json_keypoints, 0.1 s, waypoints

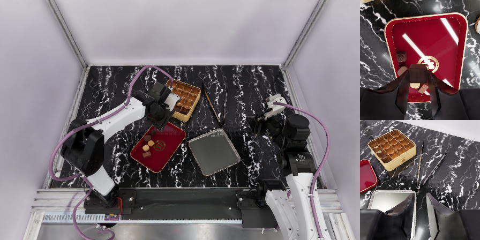R 248 -238 247, 88 41 -25, 43 -90 0, 22. L 289 114 104, 30 -22 -93, -60 -80 0, 27. Camera -186 22 938, 52 0 -86, 1 -100 0
{"right": {"points": [143.0, -287.4, 276.6, 239.3, -218.7, 247.1, 257.2, -256.8, 247.1]}, "left": {"points": [253.4, 140.2, 216.0, 274.6, 94.7, 104.4, 303.2, 132.5, 104.5]}}

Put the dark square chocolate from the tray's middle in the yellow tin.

{"right": {"points": [143.2, -287.6, 276.5, 239.2, -218.6, 247.0, 257.4, -256.8, 247.3]}, "left": {"points": [325.8, 118.9, 222.1, 357.0, 75.8, 112.6, 378.5, 110.4, 112.7]}}
